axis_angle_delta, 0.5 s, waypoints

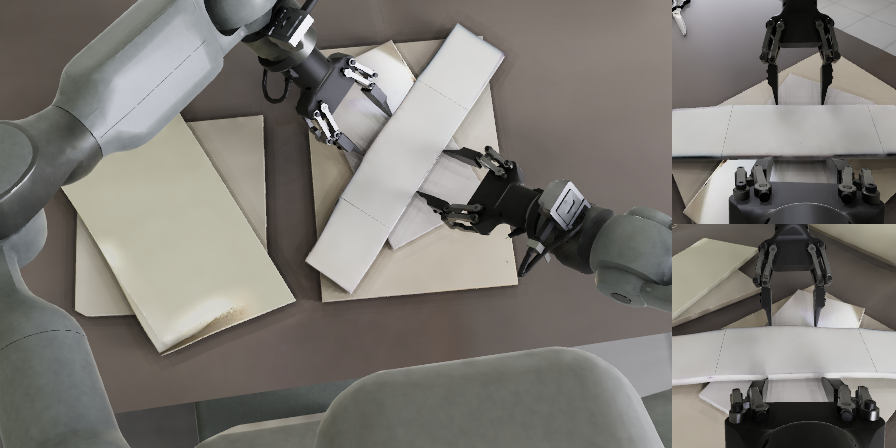R 353 -140 30, 50 57 -65, 75 -66 0, 63. L 417 -70 33, -47 -53 -71, -75 66 0, 63. Camera 117 22 1250, 15 -2 -99, -14 -99 0

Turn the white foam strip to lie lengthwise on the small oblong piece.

right position: 0.6 0.4 0.4; rotation: 0.15 -0.74 -0.66 0.3; gripper: 6.2
left position: -0.6 -0.5 0.2; rotation: 0.48 -0.18 -0.86 0.5; gripper: 6.2
